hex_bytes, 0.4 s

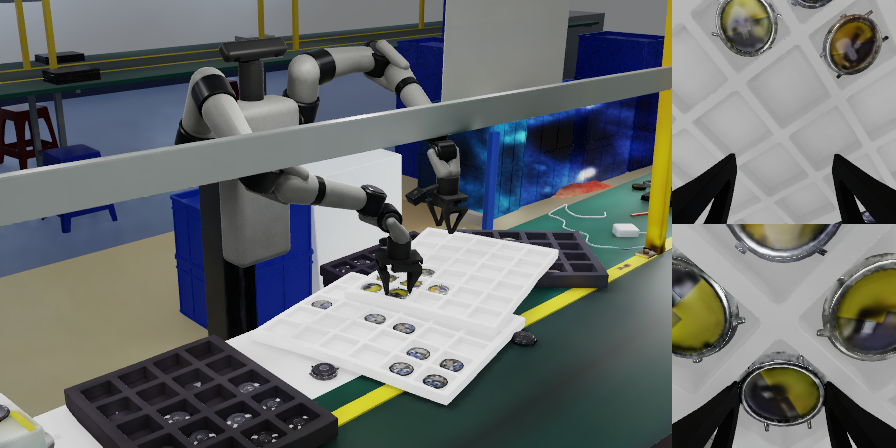R 148 780 1671, 0 100 1, 98 0 20, 52. L 281 682 1854, 0 100 0, -39 0 92, 60. Base. Camera 833, 0 34 94, 100 0 0

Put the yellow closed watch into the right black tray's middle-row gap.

7F77925A380281B7DB7BE80080080080080080054C800800800
